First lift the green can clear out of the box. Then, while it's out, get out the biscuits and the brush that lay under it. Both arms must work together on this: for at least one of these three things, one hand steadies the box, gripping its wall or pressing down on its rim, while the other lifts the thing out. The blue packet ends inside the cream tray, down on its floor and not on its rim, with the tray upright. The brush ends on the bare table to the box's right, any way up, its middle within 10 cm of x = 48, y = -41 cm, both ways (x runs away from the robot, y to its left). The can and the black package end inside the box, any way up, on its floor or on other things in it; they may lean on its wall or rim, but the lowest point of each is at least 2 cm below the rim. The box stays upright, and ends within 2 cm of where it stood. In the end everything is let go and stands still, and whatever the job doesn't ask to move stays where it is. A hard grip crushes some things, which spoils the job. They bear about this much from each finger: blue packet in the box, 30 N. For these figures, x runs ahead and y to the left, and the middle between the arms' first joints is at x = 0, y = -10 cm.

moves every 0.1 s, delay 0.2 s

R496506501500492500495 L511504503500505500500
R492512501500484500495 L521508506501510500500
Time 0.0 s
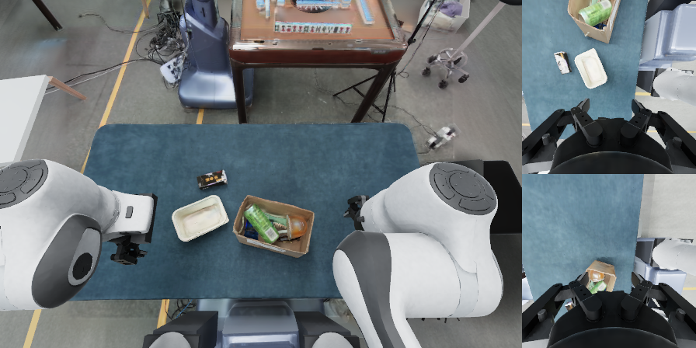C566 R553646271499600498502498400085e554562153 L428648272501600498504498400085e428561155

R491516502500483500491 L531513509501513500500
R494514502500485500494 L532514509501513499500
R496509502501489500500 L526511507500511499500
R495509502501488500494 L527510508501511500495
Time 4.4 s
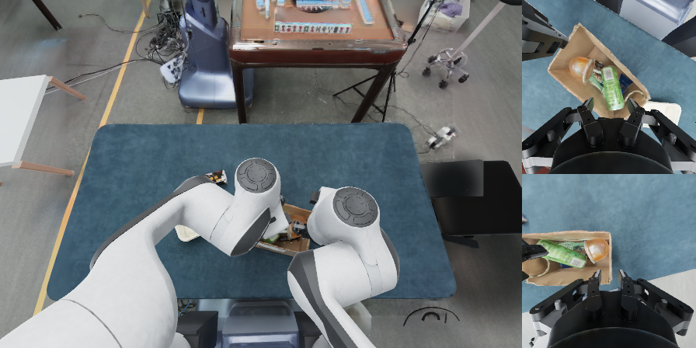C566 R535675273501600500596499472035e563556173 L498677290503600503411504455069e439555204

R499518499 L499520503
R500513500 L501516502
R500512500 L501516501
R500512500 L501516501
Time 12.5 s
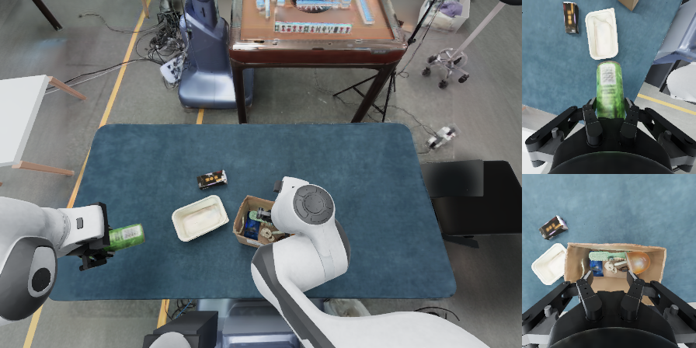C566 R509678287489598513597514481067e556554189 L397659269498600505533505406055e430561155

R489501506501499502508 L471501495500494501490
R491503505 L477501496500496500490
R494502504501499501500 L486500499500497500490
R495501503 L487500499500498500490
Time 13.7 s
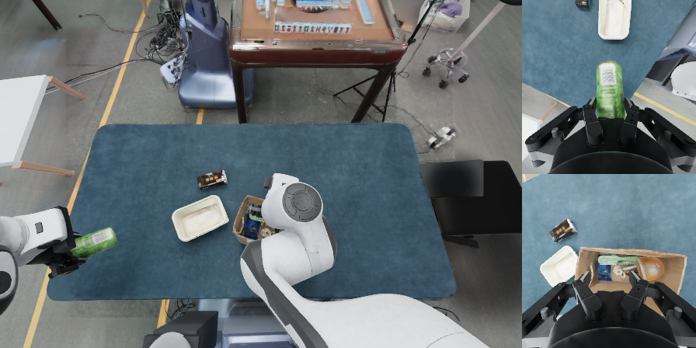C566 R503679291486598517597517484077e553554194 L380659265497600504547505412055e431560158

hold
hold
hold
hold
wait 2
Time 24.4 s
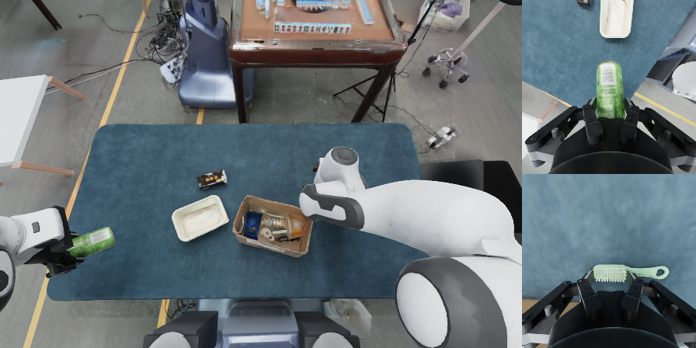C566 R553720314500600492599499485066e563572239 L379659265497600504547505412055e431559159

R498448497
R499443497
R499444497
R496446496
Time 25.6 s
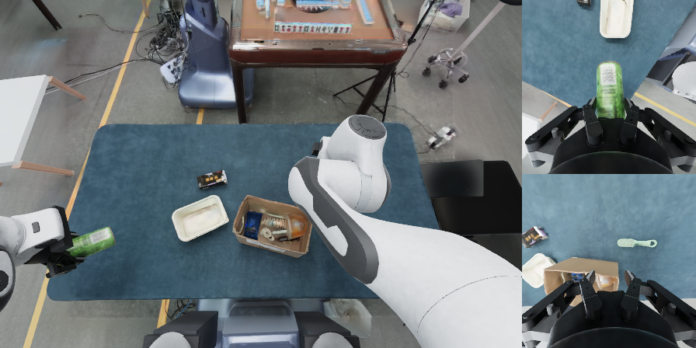C566 R534673303488599494598511484060e549555202 L379659265497600504547505412055e431559159

R475500485501500506500
R467502479501499507500
R479500486502500504500
R480500488501500505489
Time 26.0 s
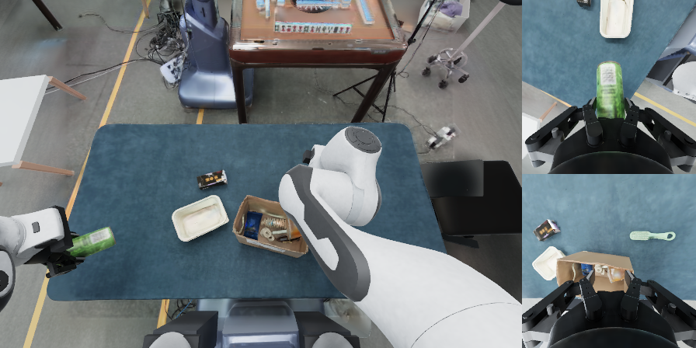C566 R526673298481598494597518484060e547554198 L379659265497600504547505412055e431559159

R477501486501500506489
R467502480501500507492
R479500486502500504500
R481501488502500505500
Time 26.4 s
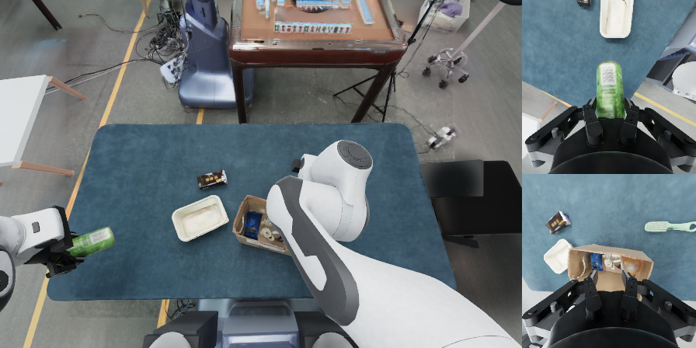C566 R516673292474596495596525485049e545554192 L379659265497600504547505412055e431559159

R477502487501501506500
R467503481501500507500
R478501487501500504500
R486509493501500503500
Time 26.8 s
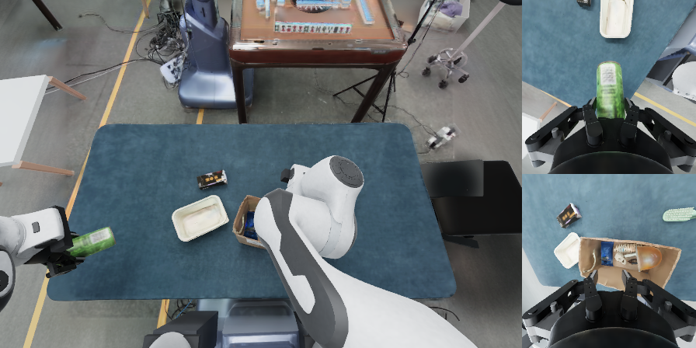C566 R506673286467594496593532485049e544554188 L379659265497600504547505412055e431559159

R490516496501501503500
R486520494
R487515495501500502500
R493507498
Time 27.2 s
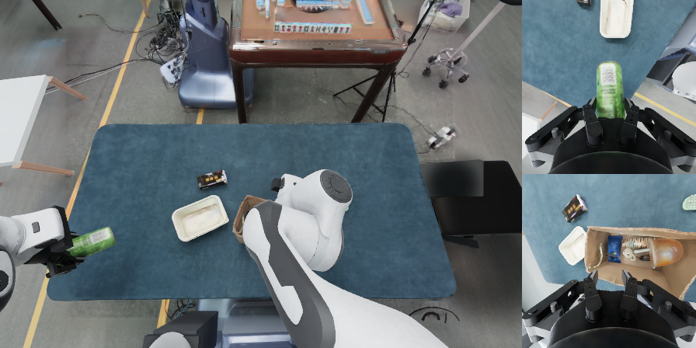C566 R499677282463593497592536485049e544554187 L379659265497600504547505412055e431559159

R497508501
R499510501
R498510501
R498509501
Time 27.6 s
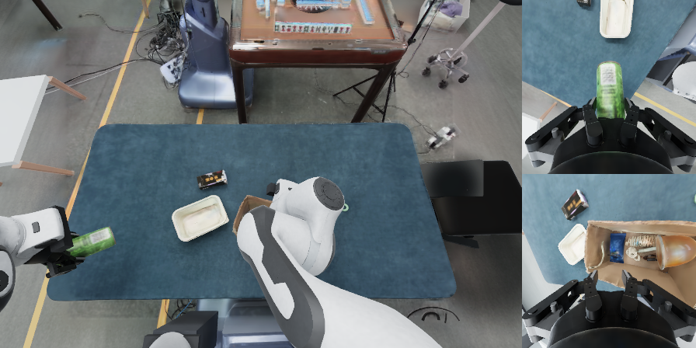C566 R496680281462592497592537485049e544554190 L379659265497600504547505412055e431559159

R498507501
R497509500
R498508500
R499505501
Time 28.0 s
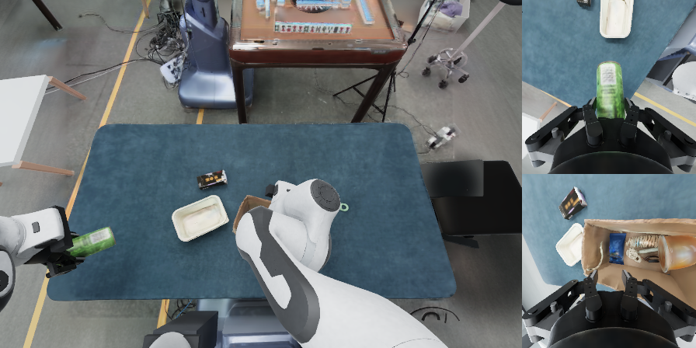C566 R496684281462592497591537485049e544554193 L379659265497600504547505412055e431559159

hold
hold
hold
R499511501
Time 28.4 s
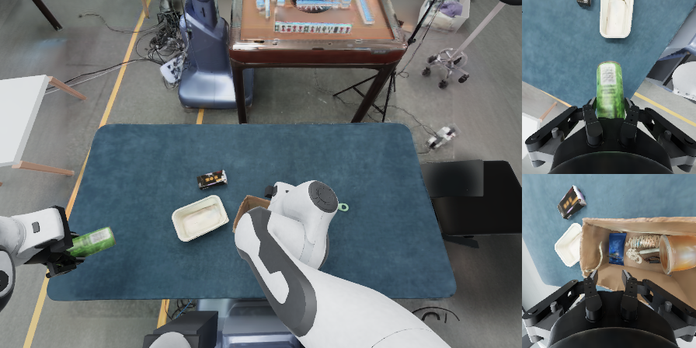C566 R495685281462592497591537485049e544554196 L379659265497600504547505412055e431559159

R498522501
R496534501501500500500
R495536502502499500500
R495528502
R497524502
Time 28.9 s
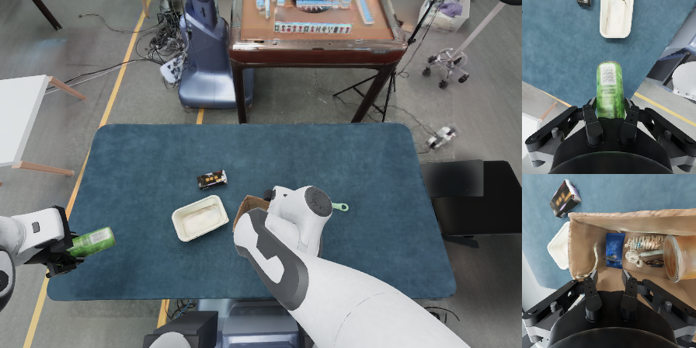C566 R494695281462592498592537486049e544556204 L379659265497600504547505412055e431559159

R498520502
R497519501
R497516501
R497512502
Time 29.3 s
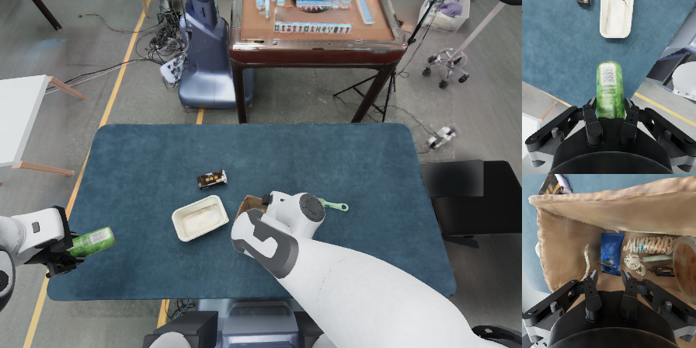C566 R493706281462592498592538486049e543559217 L379659265497600504547505412055e431559159

R498510501
R498509500
R498505500
R498504501
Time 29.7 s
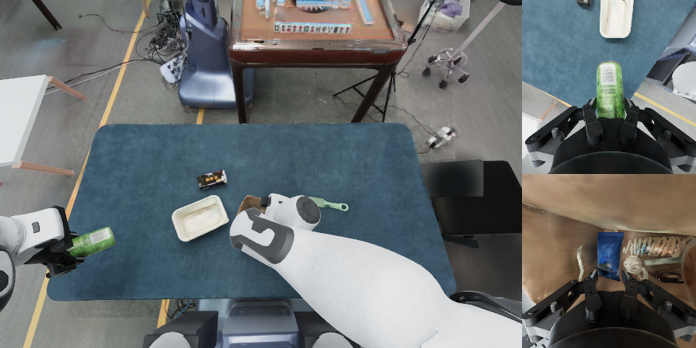C566 R493710282462592498592538486049e543561222 L379659265497600504547505412055e431559159

R497506501
R497508500
R497509500
R500506499
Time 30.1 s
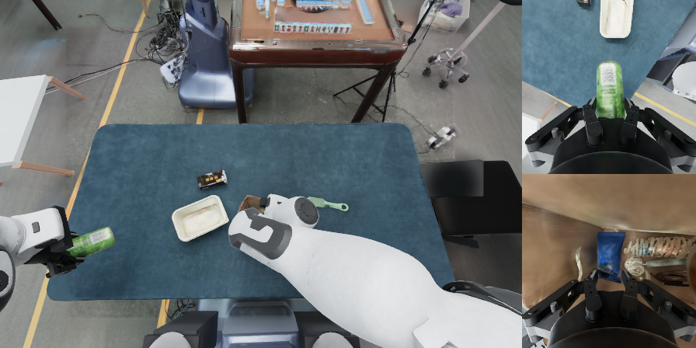C566 R491712282462592499592538486049e543563224 L379659265497600504547505412055e431559159

R501504499
R501502499
R501502499
R501502499
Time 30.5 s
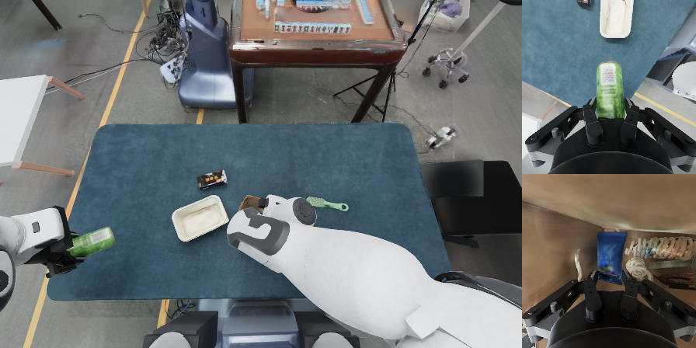C566 R491713282462592499592538486049e543564226 L379659265497600504547505412055e431559159

R501502499
R501502499
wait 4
R500498503
R500498502
hold
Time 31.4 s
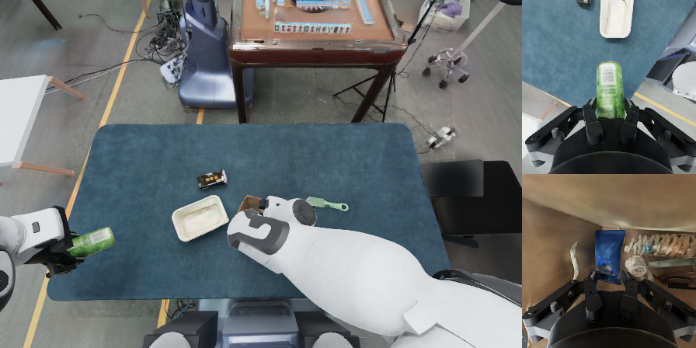C566 R491714281462592499592538486049e543564227 L379659265497600504547505412055e431559159

hold
hold
R500499500500500500489
R500499500500500500489
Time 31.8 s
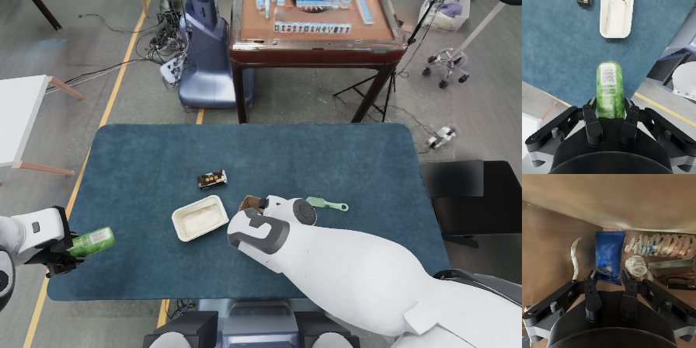C566 R491714282462592499592538486049e543564227 L379659265497600504547505412055e431559159

R500500500500500500492
hold
hold
hold
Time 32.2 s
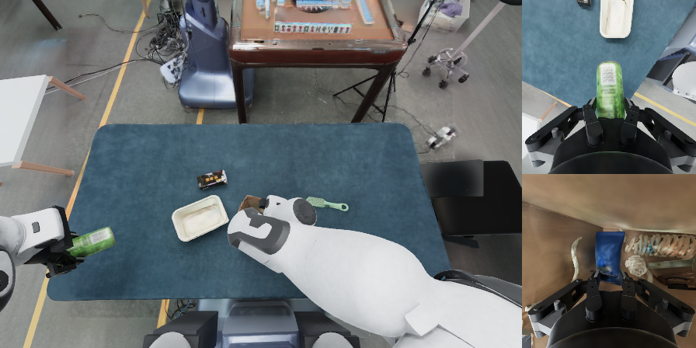C566 R491713282462592499592538486038e543563226 L379659265497600504547505412055e431559159

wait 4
R500493500
R500485500
R500477500
R501475500
R501468501
R501459502
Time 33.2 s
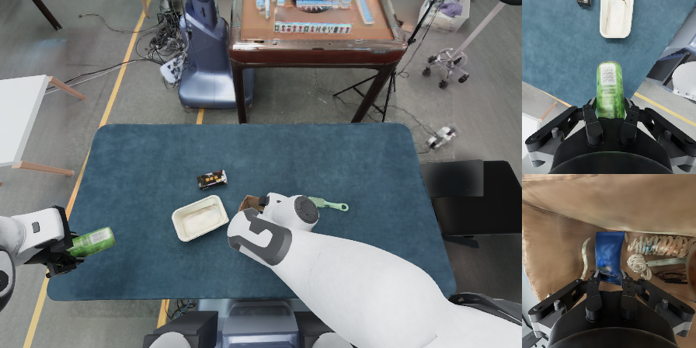C566 R491707282461592499591538487038e543560219 L379659265497600504547505412055e431559159

R500449501
R501448499
R502451499
R503453500
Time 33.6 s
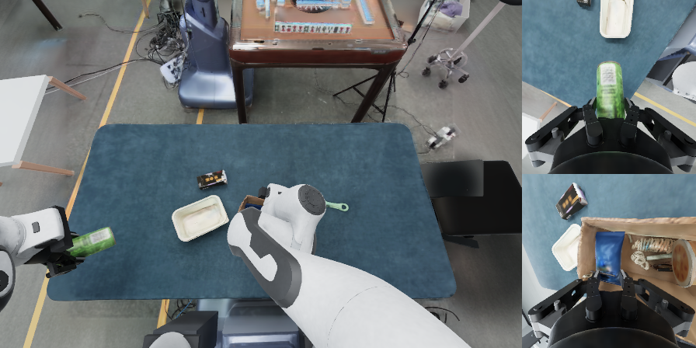C566 R491687283461592499591538487038e543555200 L379659265497600504547505412055e431559159

R501463500
R501472500
R501489500
R502497500
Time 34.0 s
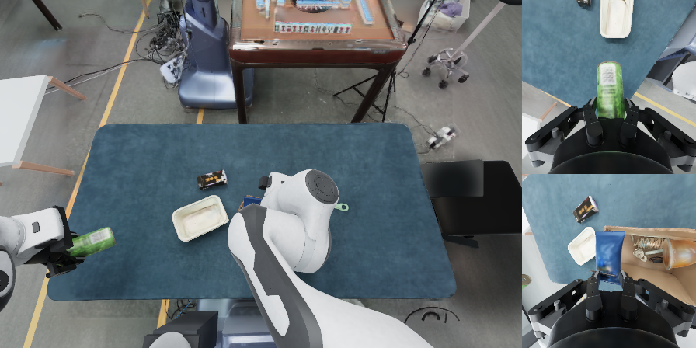C566 R491671283461592499591538487038e544554187 L379659265497600504547505412055e431559159

hold
hold
hold
hold
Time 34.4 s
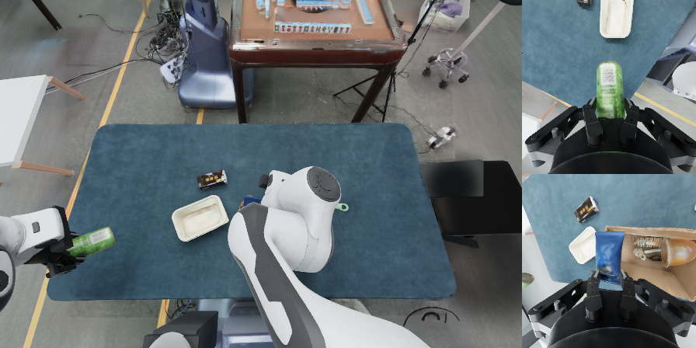C566 R491670283462592499591538486038e544554185 L379659265497600504547505412055e431559159

R488500503499506498500
R477500505498511497500
R465500507498514496500
R464501507498517497500
R477501506499511497500
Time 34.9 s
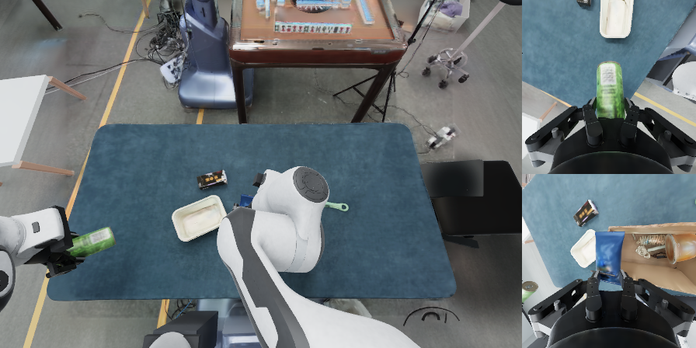C566 R483670284464593501590535473038e543554187 L379659265497600504547505412055e431559159

R477501505498511497500
R473501507497515497500
R474500507499511498500
R473501505499511497500
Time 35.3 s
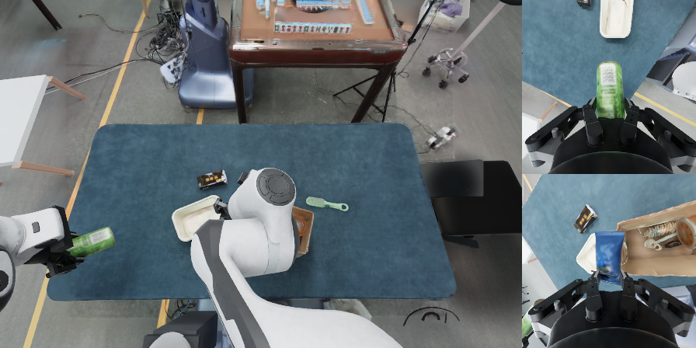C566 R474670286468595505585531457038e541554191 L379659265497600504547505412055e431559159

R475501507498515496500
R474500506498511497500
R473501505498511498500
R475501508498515497500
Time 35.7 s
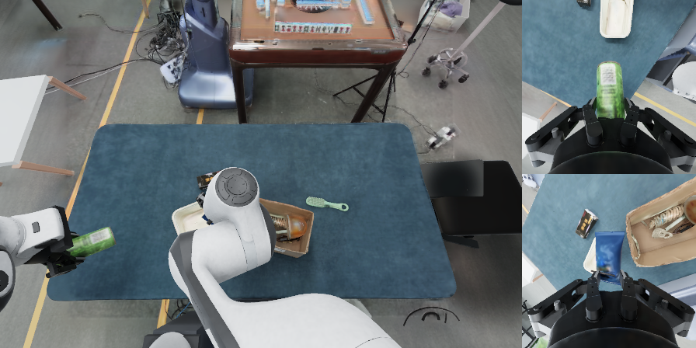C566 R461670288474596508576525440038e540556200 L379659265497600504547505412055e431559159

R474500505499511497500
R472502505498512498500
R475502507497516497500
R477502505498510497500
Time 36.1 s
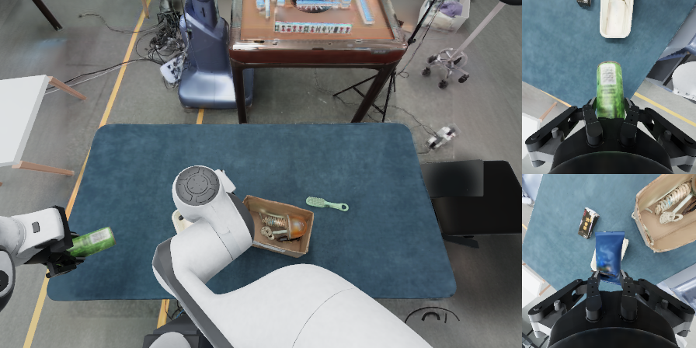C566 R453670290478597509566522428038e539557209 L379659265497600504547505412055e431559159

R478506504498511497500
R482509506498516496500
R473518504498513496500
R474523504498509498500
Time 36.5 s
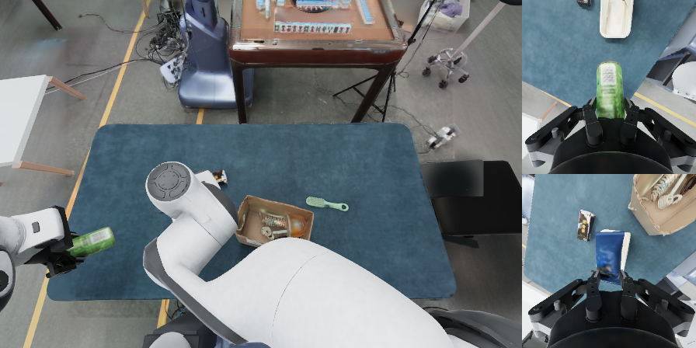C566 R444671293484598510551517416038e537561218 L379659265497600504547505412055e431559159

R487530506500505499500
R493533504
R493536500
R495522501
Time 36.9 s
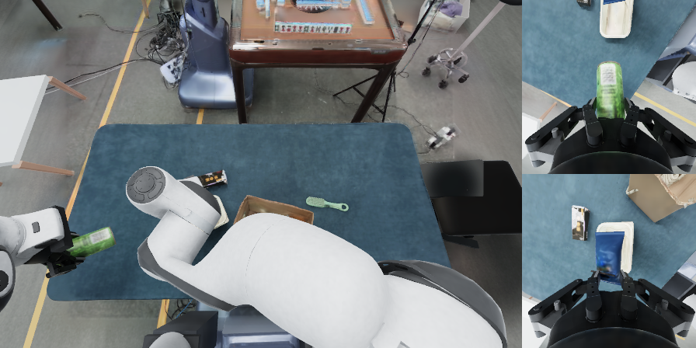C566 R436682294488599509542514410038e532567229 L379659265497600504547505412055e431559159

R497521502
R499525501
R499536499
R498529500
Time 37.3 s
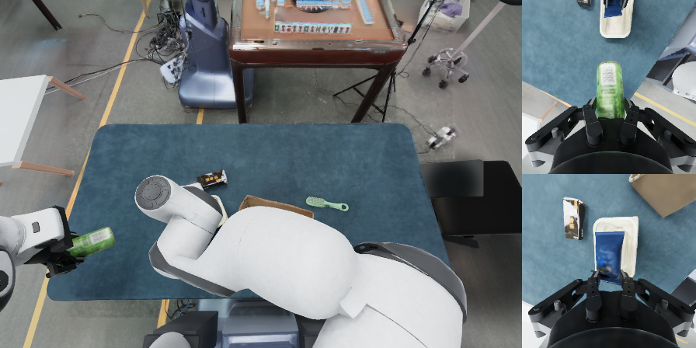C566 R435694294489599510542514410038e528573235 L379659265497600504547505412055e431559159

R499519502
R498514501
R498518499
R498517500
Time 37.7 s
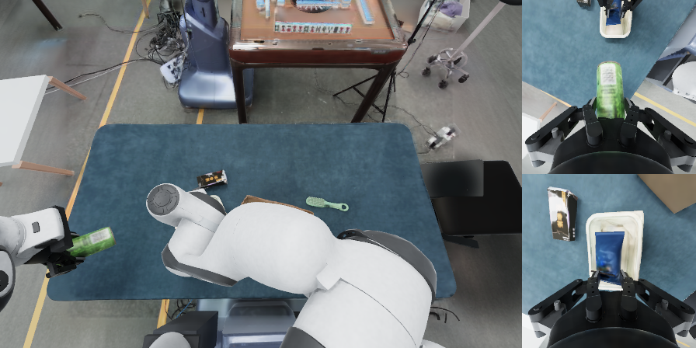C566 R435704294488599510542514410038e526577239 L379659265497600504547505412055e431559159

R499509502
R498506500
R498507499
R498509500
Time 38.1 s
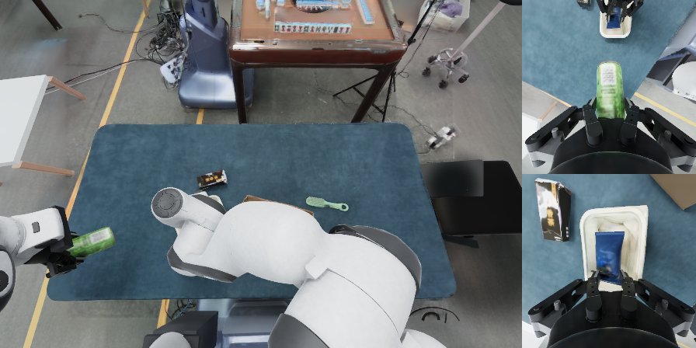C566 R435709294488599510542514410038e524580241 L379659265497600504547505412055e431559159

R499508501
R498507501
R498507500
R498505500500500501510
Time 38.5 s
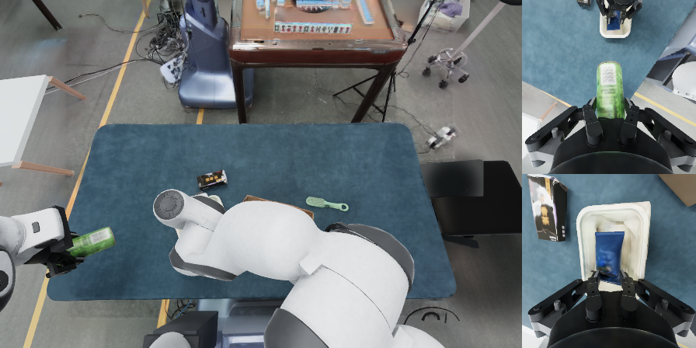C566 R435713294488599510542514410038e523581242 L379659265497600504547505412055e431559159

R499503500500500501510
R499502499500500500507
hold
hold
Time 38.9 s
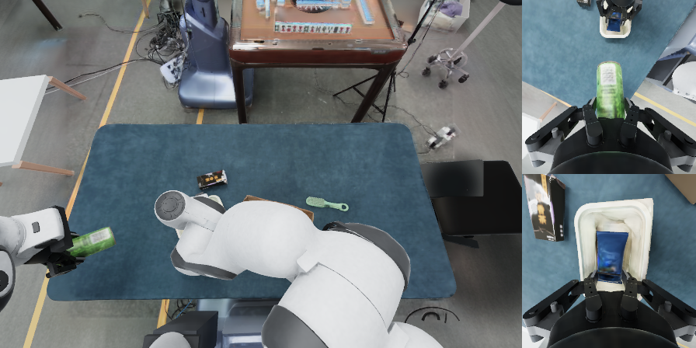C566 R435714294488599510542514410048e522582242 L379659265497600504547505412055e431559159

hold
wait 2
R501490499 L500500500500492500490
R503480498 L500500500500484500490
R503468497 L501500500500482500490
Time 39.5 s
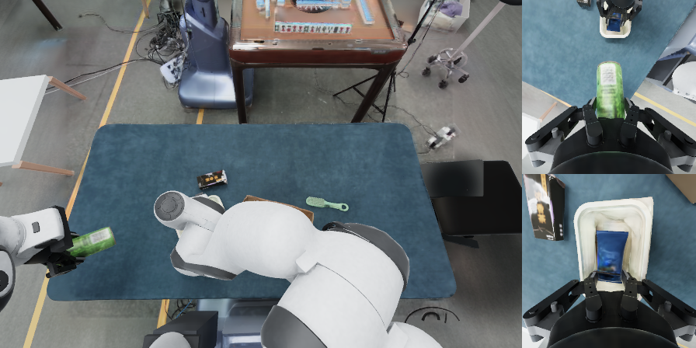C566 R435713294488599510542514410048e523581241 L379659265497600504552505415055e431559160

R503464496 L501501501500483500490
R501474498 L500501500500488500490
R501475498 L500501501500490500490
R500473499 L500500501500488500490
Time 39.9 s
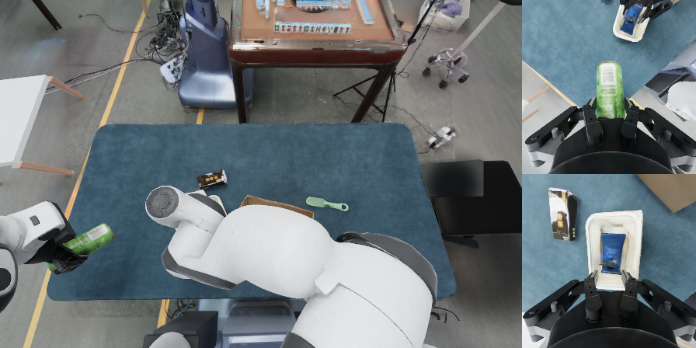C566 R436700294488599511541515410048e526575236 L379659265496600503570505429055e433559161

R500465499 L500500501500487500490
R503463499 L500500501500487500490
R505467499 L500499501500487500490
R507470500 L500499501500488500490
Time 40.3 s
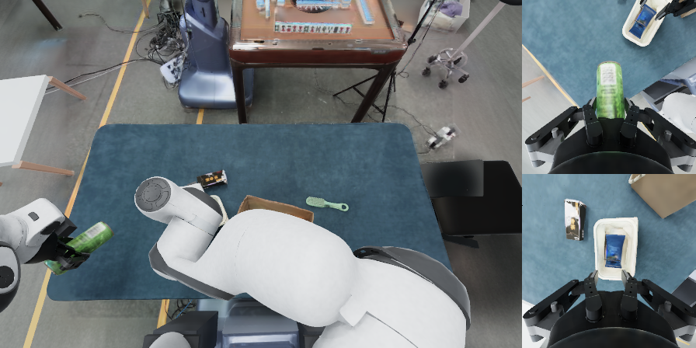C566 R435689294488599511541515410048e529570231 L379659265496600502581505441055e435559162

R516473500 L500499501500487500490
R524477499498499500500 L500500500500486500490
R528481500 L500500501500488500490
R530487500498498499500 L509500502500492500490
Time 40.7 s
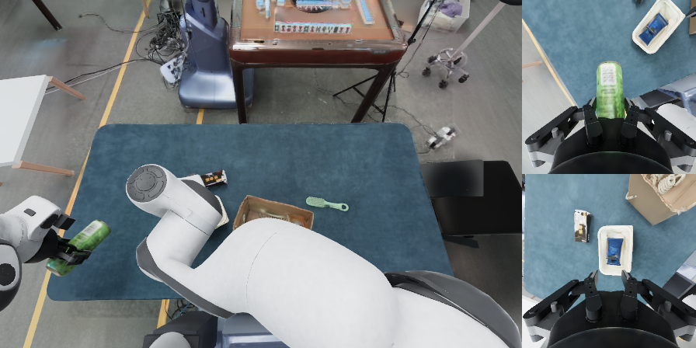C566 R440676295488599510542514410048e533565224 L379659265495600502591505458055e436558163

R532494499 L516500504500495500490
R533497499 L520500504500496501490
R534498501499499500500 L527500504500494501490
R532498500 L533500504500492501490
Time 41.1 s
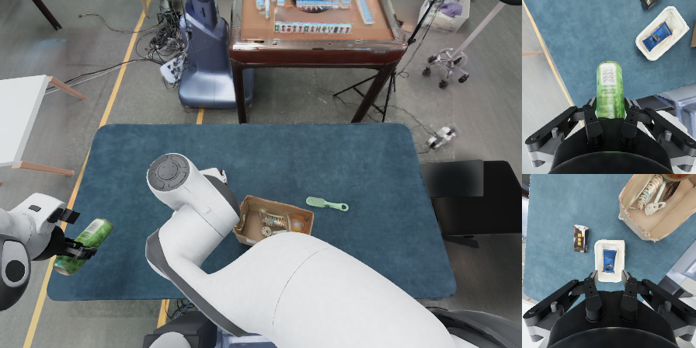C566 R453671296490599508543512411048e538560216 L382659266495600501595505468055e438558163

R533499500499499499500 L537500506500493500490
R534498501 L536499506501493501490
R532499500499499500500 L534500505501492501490
R532499500499498500500 L536500505500492501490
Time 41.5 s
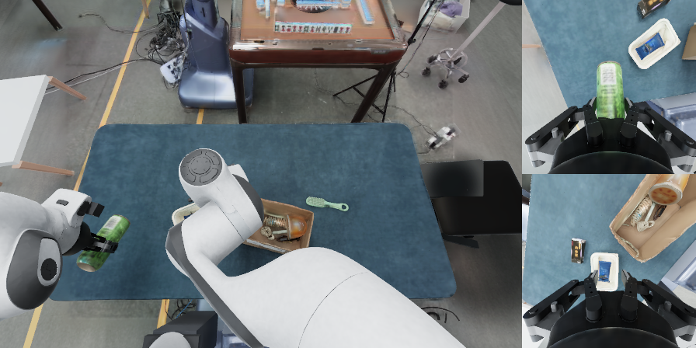C566 R469670297492599507544510411048e541557208 L397659268493600500598506479055e441560160

R521500500 L523500503500495500490
R521499500 L522499504500495500490
R525499500499499499500 L527499505500493500490
R535498501 L539500506500492501490
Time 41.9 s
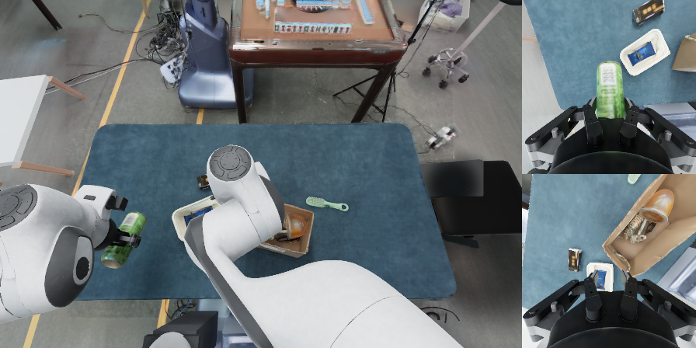C566 R478670297492599506545510411048e542556203 L407660270492600500599508487055e442561159

R522499501 L525499504500495501490
R519499499 L521499504500495500490
R525500499499499500500 L526499505500493500490
R536498501499499499500 L538500507500492501490
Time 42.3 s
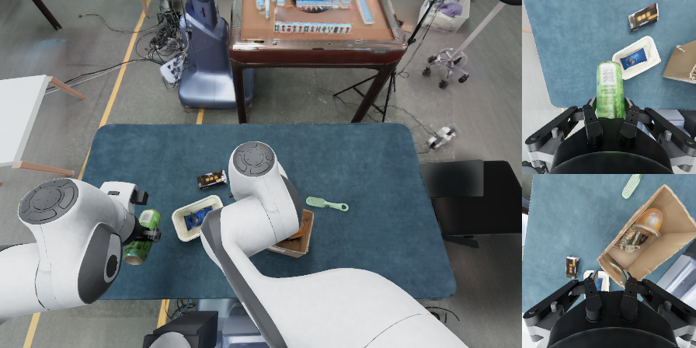C566 R489669298493600506546508412048e543555199 L419660272491600499600509496055e443561159

R522499501 L526500505500495501490
R518499500 L521500504500495500490
R524500499499499500500 L526500505500493500490
R536499501 L538500507500492501490
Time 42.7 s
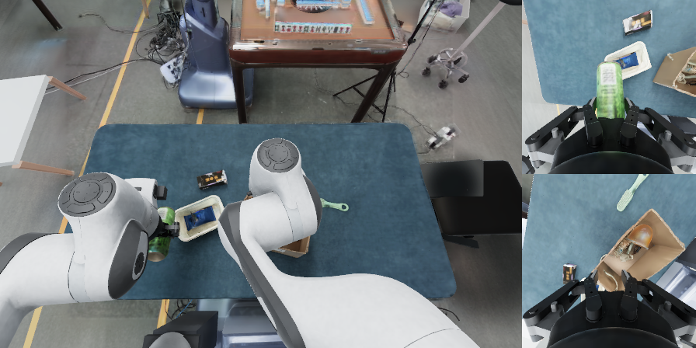C566 R500669298494600505547507412048e544554196 L431660274491600498599509507055e444560160

R523499501499499500500 L525499505500495501490
R518499500 L520499505500495500490
R524499500499498499500 L525500505500493500490
R536498501 L539501507500492501490
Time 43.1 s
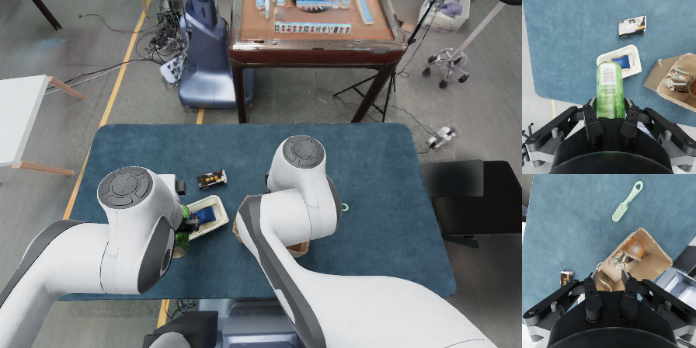C566 R510668299495600504547506412048e545554194 L442660276490599498598511514055e444560163

R523499501 L526500505500495501490
R519500500 L521499505500495500490
R523499500500499499500 L524499505500493500490
R536499501499499499500 L538500506500492501490
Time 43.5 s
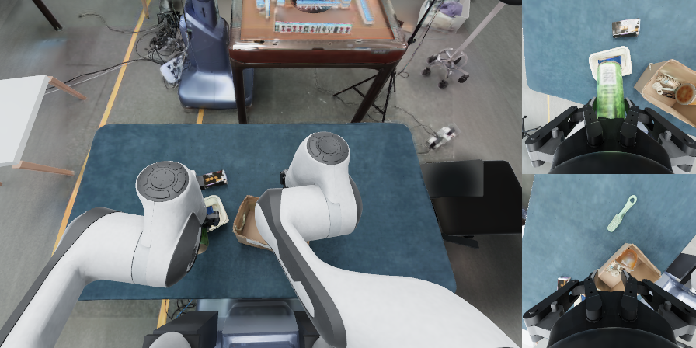C566 R521668300496600503548505413048e546554192 L453660278489599497597511523055e445559167

R524499501 L525500505499495501490
R519500501499499499500 L520500505499495500490
R524499501 L524499507500492500490
R535498502499499499500 L539499507501492501490
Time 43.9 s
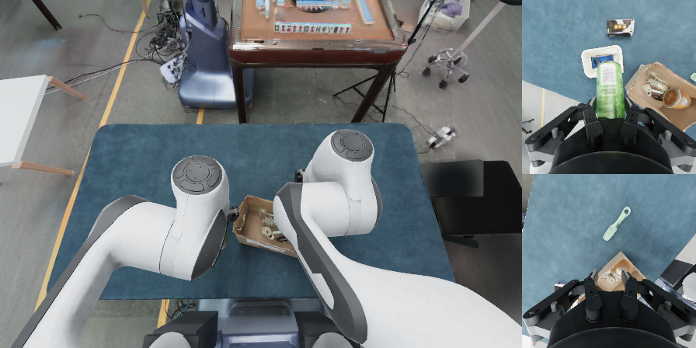C566 R532667300497600502549503413048e548554191 L465660280489599495594512533055e446557172

R524499501 L526499504500495501490
R519499501 L519500505499495501490
R523499501500498499500 L523500507500493501490
R536499502 L538500508500492501490
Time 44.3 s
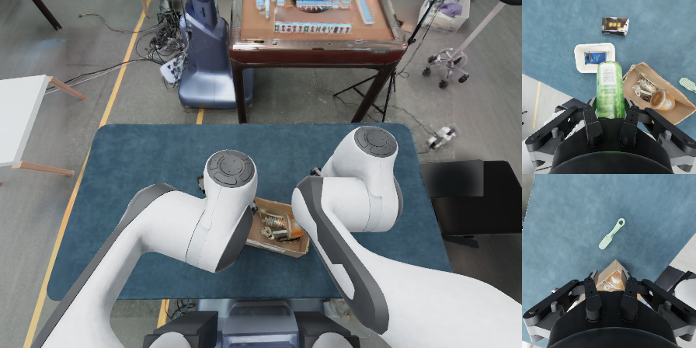C566 R542667301498600501550502413048e549554192 L476660282489599494590513541055e447556179

R524499501 L524499505500495501490
R517499501499499499500 L517500506500495501490
R517499501 L518500506500494501490
R524500502 L528500504500495501490
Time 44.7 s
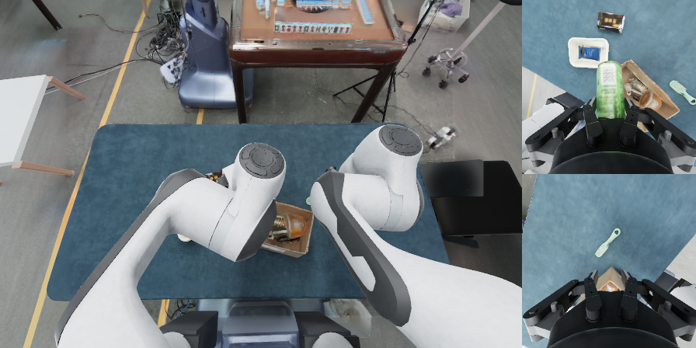C566 R553666301499600501551502414048e550554192 L487661283488599494587513548055e446556186

R520501502 L521499505500496501490
R512501501499499499500 L511499505500497501490
R508500501 L510500503500497500490
R509500501 L509500502
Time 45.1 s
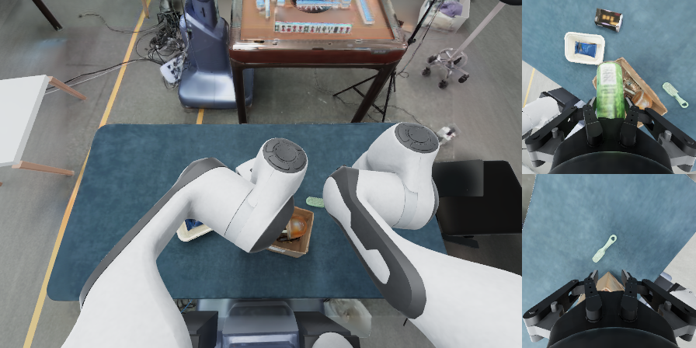C566 R561666302500600501551501414048e551554193 L496661285488599493583514554055e445555193

R509501501 L508499502500498501490
R508501501 L507499503
R506500501 L507500502500498501490
R506500501 L506500503
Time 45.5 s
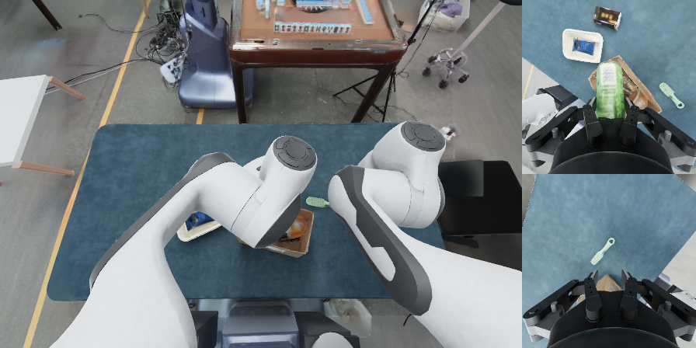C566 R564666302501600500551500414048e551554193 L500661286488599493581514556055e444555197

R506501501 L506500502500498500490
R504501501 L504499502
R502501501
hold
